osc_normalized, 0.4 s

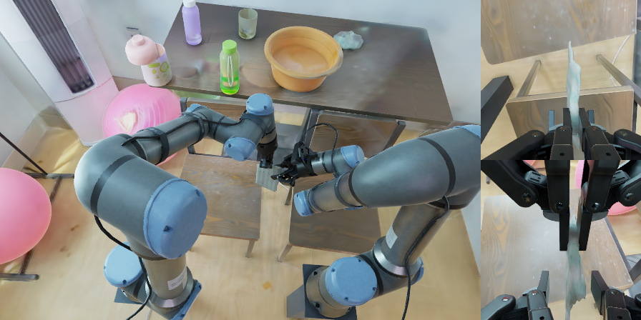R 392 -117 222, 15 71 -69, 98 -21 0, 42. L 399 -88 265, -4 -19 -98, 98 -21 0, 9. Camera -155 4 1180, 52 1 -85, 7 -100 3

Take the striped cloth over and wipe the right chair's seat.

[0.004, -0.001, 0.006, 0.002, -0.004, -0.001, 0.94, 0.000, 0.000, 0.000, 0.000, 0.000, 0.000, 1.00]
